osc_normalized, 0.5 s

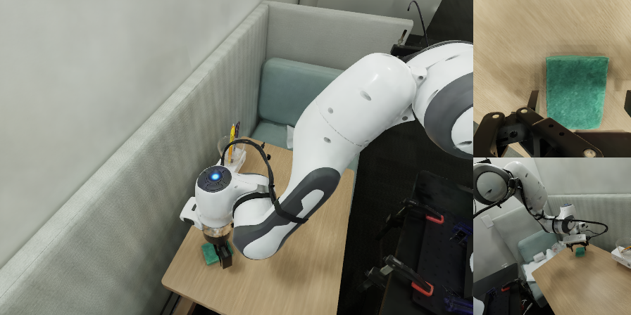R 593 245 24, -3 1 -100, -84 55 3, 87. Camera 410 490 796, 33 -57 -75, -83 -55 5

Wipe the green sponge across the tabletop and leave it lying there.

[0.000, 0.000, -0.002, 0.000, -0.005, 0.001, -1.00]
